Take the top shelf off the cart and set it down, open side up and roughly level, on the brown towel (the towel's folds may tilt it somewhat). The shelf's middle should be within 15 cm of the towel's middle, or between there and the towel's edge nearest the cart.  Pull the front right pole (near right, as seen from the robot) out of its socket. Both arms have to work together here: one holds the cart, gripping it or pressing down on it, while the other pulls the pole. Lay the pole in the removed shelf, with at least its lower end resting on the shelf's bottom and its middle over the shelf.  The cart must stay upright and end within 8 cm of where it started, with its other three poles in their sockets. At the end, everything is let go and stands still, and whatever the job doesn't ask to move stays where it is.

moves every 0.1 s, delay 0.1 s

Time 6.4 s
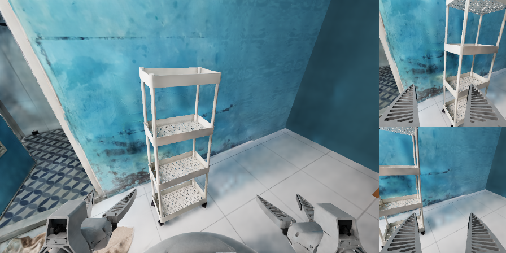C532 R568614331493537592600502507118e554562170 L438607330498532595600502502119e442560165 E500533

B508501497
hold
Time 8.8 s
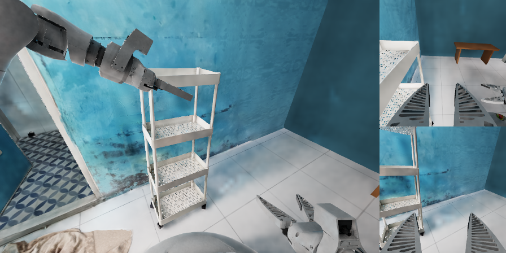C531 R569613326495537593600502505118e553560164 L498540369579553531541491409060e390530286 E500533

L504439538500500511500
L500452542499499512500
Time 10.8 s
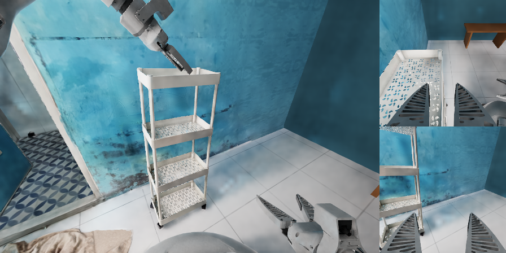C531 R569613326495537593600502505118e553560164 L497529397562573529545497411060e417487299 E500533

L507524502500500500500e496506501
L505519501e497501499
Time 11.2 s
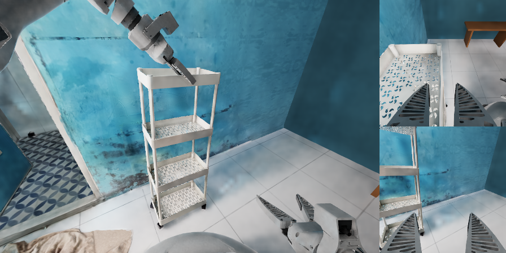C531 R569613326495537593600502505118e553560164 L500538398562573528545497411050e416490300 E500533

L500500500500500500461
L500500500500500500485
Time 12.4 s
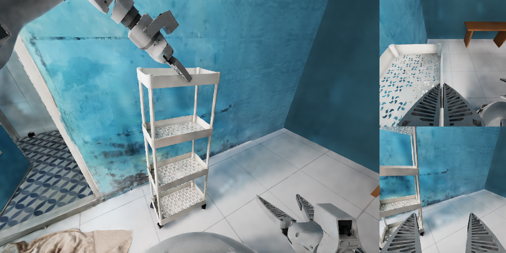C531 R569613326495537593600502505118e553560164 L500535398562573528545496411003e418488300 E500533

L502474503
L498471497502500496498
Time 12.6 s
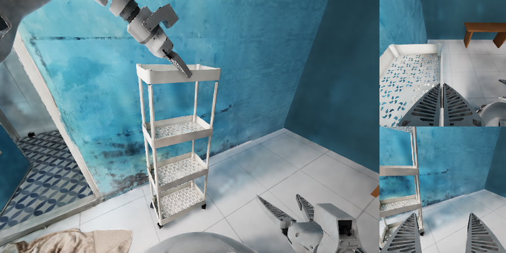C531 R569613326495537593600502505118e553560164 L500532398562573528545496411003e419486299 E500533

L494469490504499493498e476496484
L475470487508497486498e442518472
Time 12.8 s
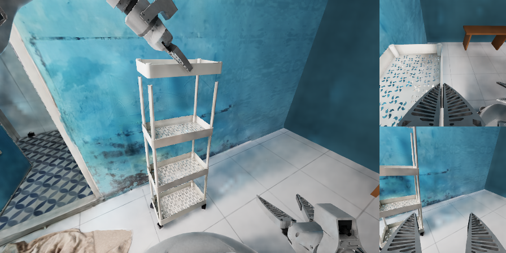C531 R569613326495537593600502505118e553560164 L501526397565570529544496410003e417485298 E500533

L459466488511495481498
L439475489512493479498
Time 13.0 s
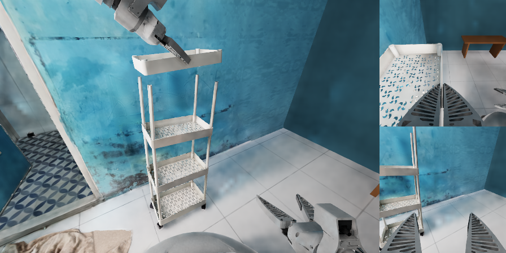C531 R569613326495537593600502505118e553560164 L497517393572560535545497411003e406489291 E500533

L430484489511493479498
L425495489509493483498
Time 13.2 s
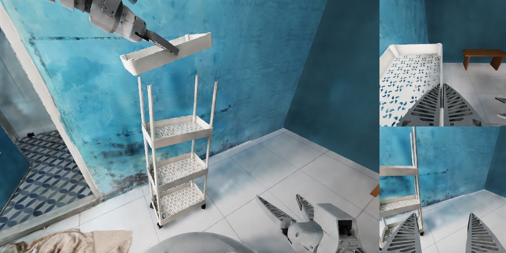C531 R569613326495537593600502505118e553560164 L486511390579545542548498412003e392498281 E500533

L425502489507493486498
L437506488505494491498e480525452
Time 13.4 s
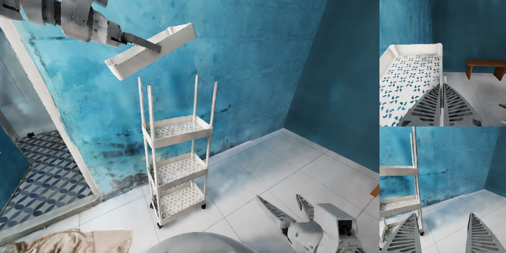C531 R569613326495537593600502505118e553560164 L472509388582532548551498414003e384506269 E500533

L446509490504495494498e489518462
L463519492500497497498
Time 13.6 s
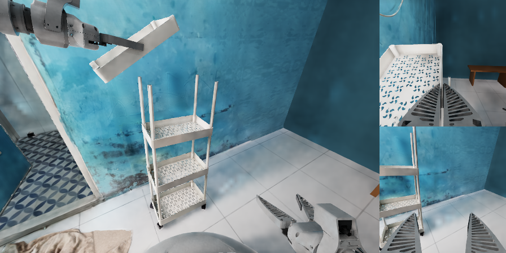C531 R569613326495537593600502505118e553560164 L460508385582525552554499416003e380510260 E500533

L471517495499497498498
L476511493
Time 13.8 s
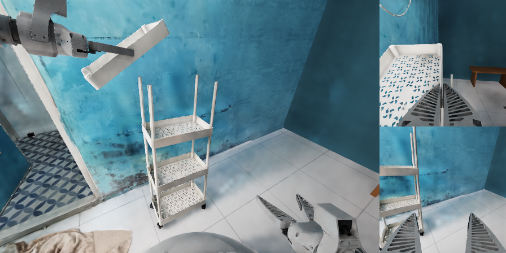C531 R569613326495537593600502505118e553560164 L453509383581522554556499417003e379512255 E500533

L473530495497498499498
L469544496495497500498
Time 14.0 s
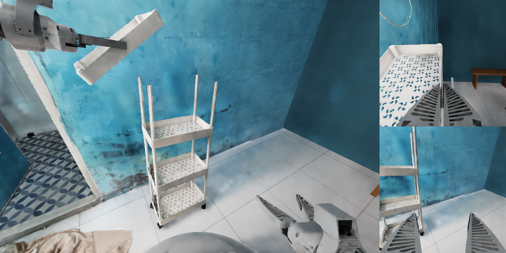C531 R569613326495537593600502505118e553560164 L448507381581519556557502418003e379516252 E500533

L467546495495497500498
L462551492495497500498e498526485
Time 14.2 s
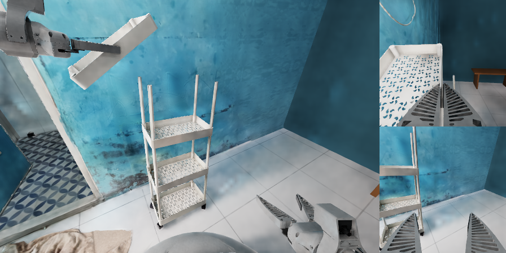C531 R569613326495537593600502505118e553560164 L442510379580519557558501418003e379520250 E500533

L459554491495496501498e496536487
L454566487493495501498e494548485
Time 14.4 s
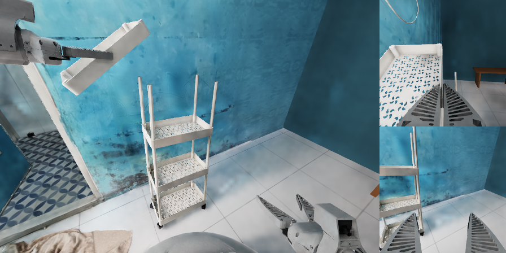C531 R569613326495537593600502505118e553560164 L437513378579520559559503420003e378524248 E500533

L453574485492495501498
L459572483493495502498
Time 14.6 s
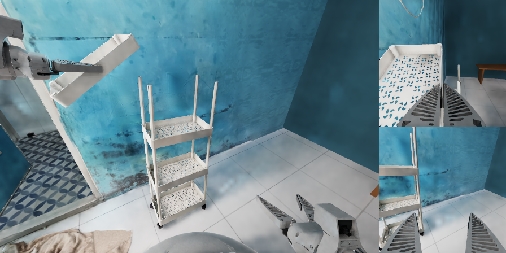C531 R569613326495537593600502505118e553560164 L427525375576523561562502422003e377532244 E500533

L463569481494495503498
L468570481494495504498
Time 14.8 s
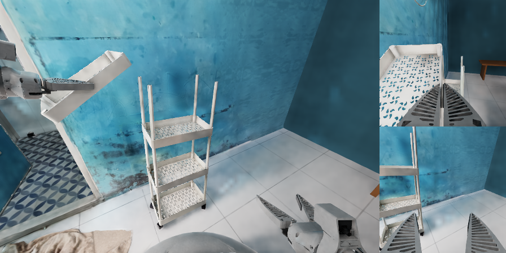C531 R569613326495537593600502505118e553560164 L418537372573526563565501424003e377540240 E500533

L471570481494494505498
L475569480495494505498
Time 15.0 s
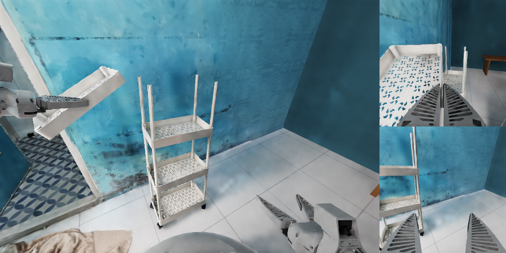C531 R569613326495537593600502505118e553560164 L410553368568532566569501428003e378548234 E500533

L477570479495494504498
L479570479495493504498e506512464
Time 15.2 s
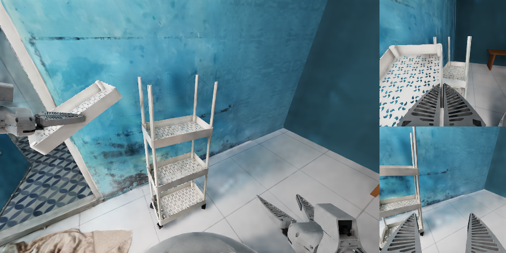C531 R569613326495537593600502505118e553560164 L406563365565536567572501430003e379552229 E500533

L480570479494492505498e506507463
L483574477493492506498
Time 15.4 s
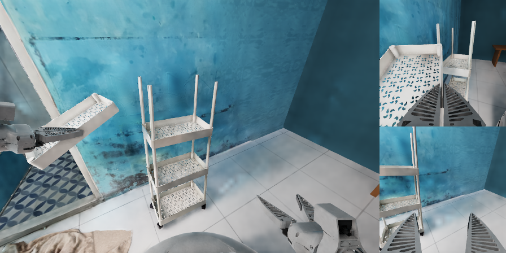C531 R569613326495537593600502505118e553560164 L401580360559541570576501435003e380556221 E500533

L484572477494491505498
L486569478495490504498
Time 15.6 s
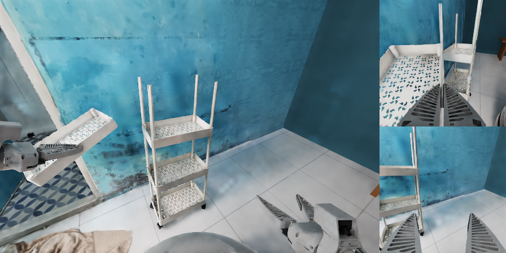C531 R569613326495537593600502505118e553560164 L398594356552546572580502440003e383559215 E500533

L487569478495490504498
L489569477495490504498e514511471
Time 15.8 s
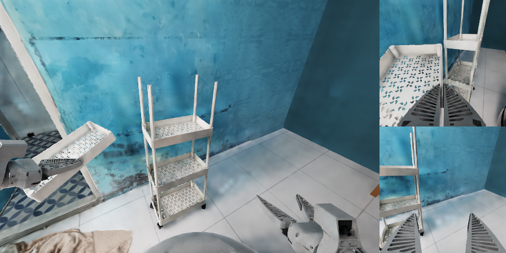C531 R569613326495537593600502505118e553560164 L396604354547549573583502444003e385561211 E500533

L490569477495489504498e515510473
L491570476495489504498
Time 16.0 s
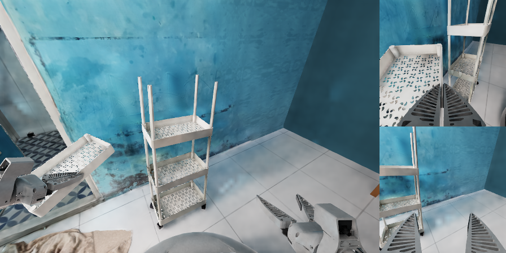C531 R569613326495537593600502505118e553560164 L394618350541553575587503451003e388564205 E500533

L492567476495489504498
L493566476495488503498
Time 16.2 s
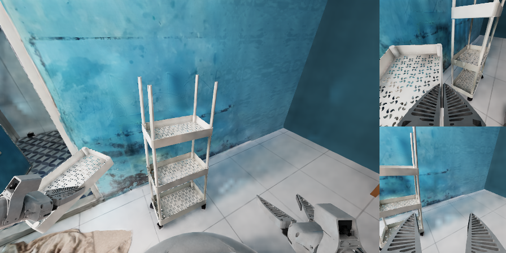C531 R569613326495537593600502505118e553560164 L392632345533557576590504457003e391567201 E500533

L493566477495487503498
L494566476495487503498
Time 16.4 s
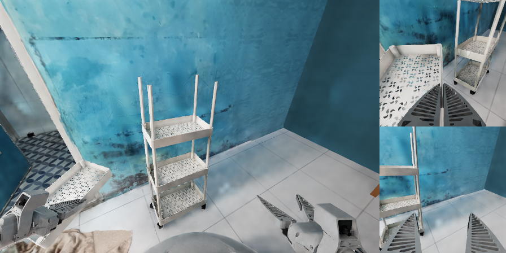C531 R569613326495537593600502505118e553560164 L391650340523561576594505467003e396571197 E500533

L495564477496487502498
L494565476496486502498
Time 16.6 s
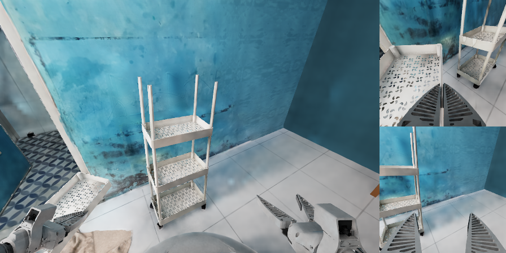C531 R569613326495537593600502505118e553560164 L391660336517563576596505473003e399574195 E500533

L494565476495485502498
L495564477496485501498
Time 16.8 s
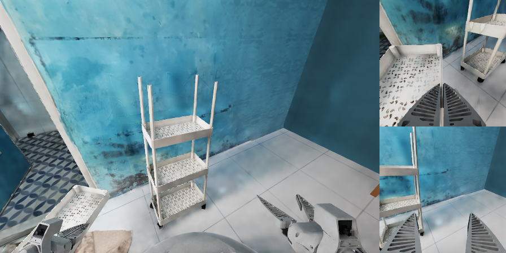C531 R569613326495537593600502505118e553560164 L390677330507567574599506485003e405580194 E500533

L496564477496484501498
L496562478496485501498
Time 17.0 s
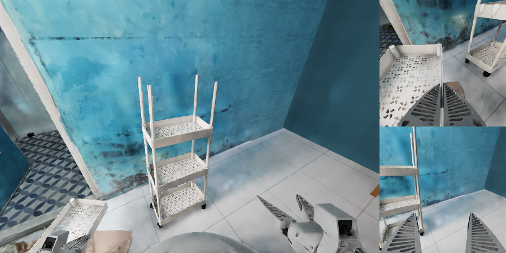C531 R569613326495537593600502505118e553560164 L389687327501568573600506493003e409583194 E500533

L498559480497486501498
L498547486498490501498
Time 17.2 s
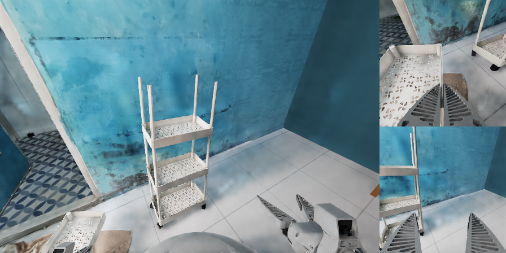C531 R569613326495537593600502505118e553560164 L388703321491571570600507506003e416589196 E500533

L500537491499493500498
L498518498500496500498
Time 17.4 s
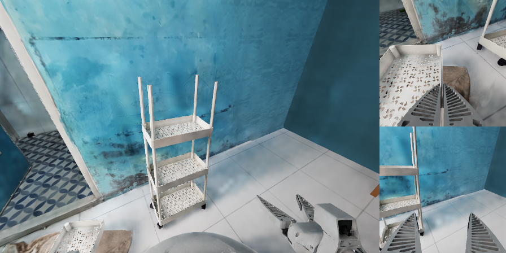C531 R569613326495537593600502505118e553560164 L389709319488572569599507509003e418592198 E500533

L499506500
L498499502
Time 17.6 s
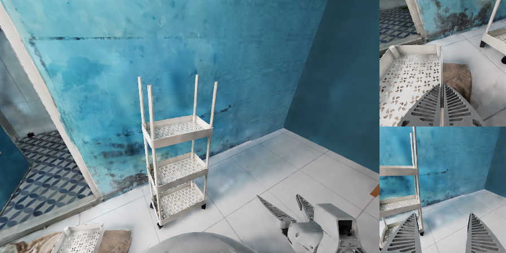C531 R569613326495537593600502505118e553560164 L389713319487572568599507512003e419593199 E500533

L498499500
hold
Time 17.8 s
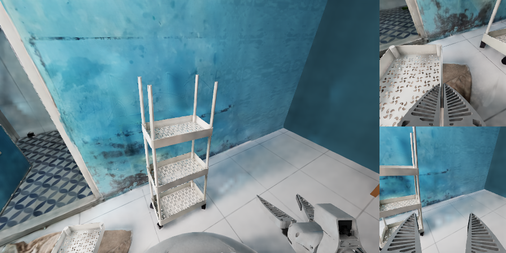C531 R569613326495537593600502505118e553560164 L389712319487572569599507512003e420594200 E500533

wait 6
L499512501
L499524501
L500531503
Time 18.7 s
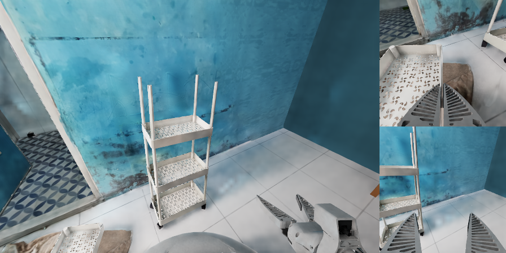C531 R569613326495537593600502505118e553560164 L388715319486572568599507512003e420594201 E500533

L500530505
L500529505
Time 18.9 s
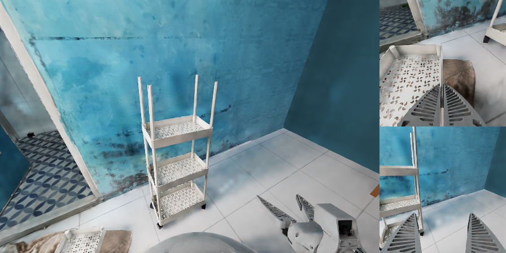C531 R569613326495537593600502505118e553560164 L388722318486572568599507512003e420597206 E500533

L501529505
L501522505
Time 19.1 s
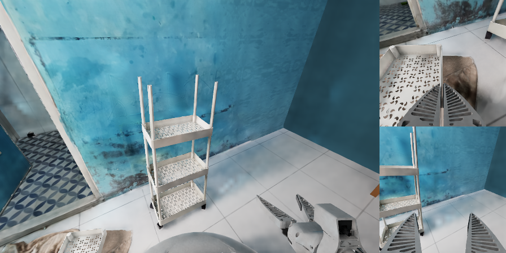C531 R569613326495537593600502505118e553560164 L387730318486572568599507512003e420599212 E500533

L501515505
L501506505501501500528
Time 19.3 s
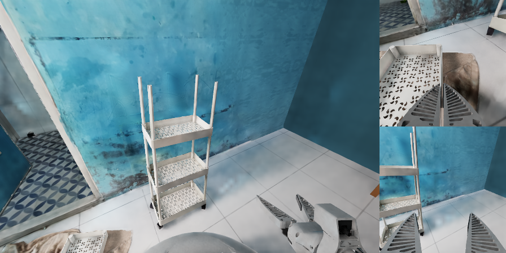C531 R569613326495537593600502505118e553560164 L387733319486572568599507513003e419600217 E500533

L502502503500501500528
L502500502500501500520
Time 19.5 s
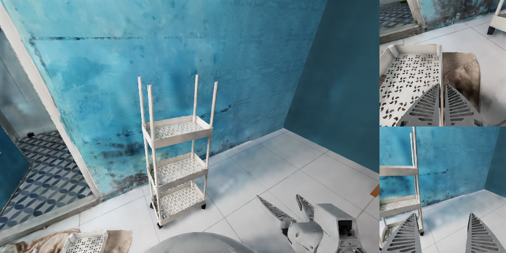C531 R569613326495537593600502505118e553560164 L387733320486571569599508512027e419601218 E500533

hold
hold
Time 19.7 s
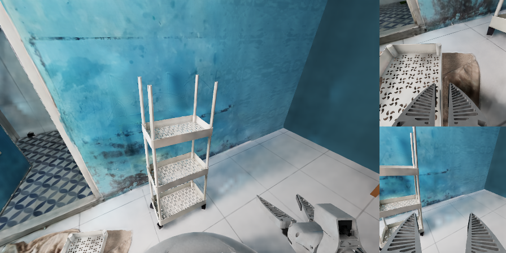C531 R569613326495537593600502505118e553560164 L387733320486571569599508512029e419601218 E500533

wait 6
L500487500
L500474500
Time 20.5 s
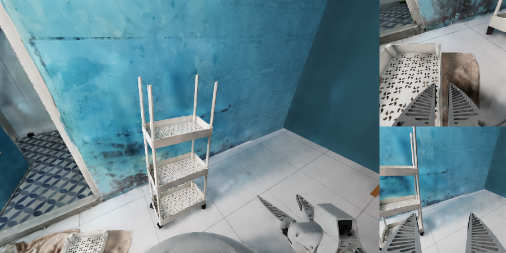C531 R569613326495537593600502505118e553560164 L388732320487571569599507511029e419600217 E500533

L501466499
L503465498
